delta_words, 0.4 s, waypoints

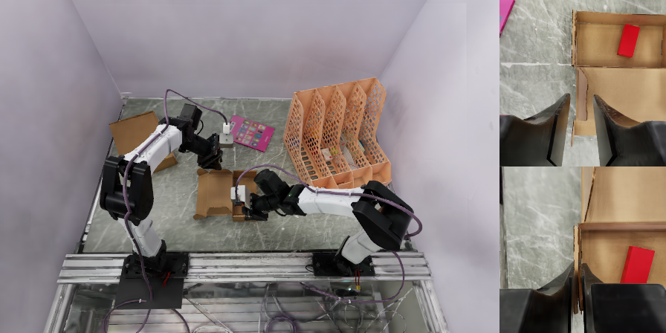R 23 899 346, -73 69 -3, -3 1 100, 8. L -74 813 509, 74 67 1, 3 -2 -100, 29. Camera 943, 3 85 52, 100 -4 0

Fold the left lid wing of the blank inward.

R right 0 ccw 1 close 8 L down 1 away 1 tipleft 1 open 1
